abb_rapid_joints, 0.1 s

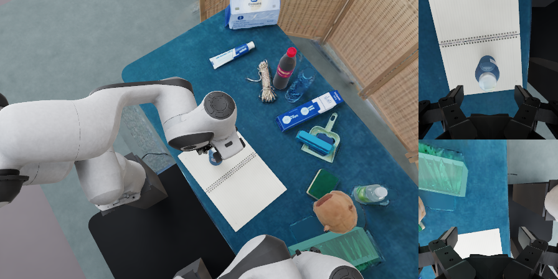R joints -1 -40 0 -154 0 112 45, 320 -253 291, -4 1 -100, -100 1 4, 85. L joints -7 -31 -10 -159 -7 129 32, 333 147 215, 0 0 -100, -100 -1 0, 72. Camera 189 -61 1130, 14 25 -96, 87 -50 0
T_ROB_R: MoveAbsJ [-0.9,-40.4,-0.4,-154.4,0.5,111.6,44.6], vmax, fine, tool0;
T_ROB_R: g_MoveTo 84.9;
T_ROB_L: MoveAbsJ [-7.4,-30.6,-10.0,-159.5,-6.6,128.9,32.4], vmax, fine, tool0;
T_ROB_L: g_MoveTo 71.7;

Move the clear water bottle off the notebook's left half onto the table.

T_ROB_L: MoveAbsJ [-7.3,-26.0,-10.5,-162.0,-6.8,136.1,32.3], vmax, fine, tool0;
T_ROB_L: g_MoveTo 68.3;
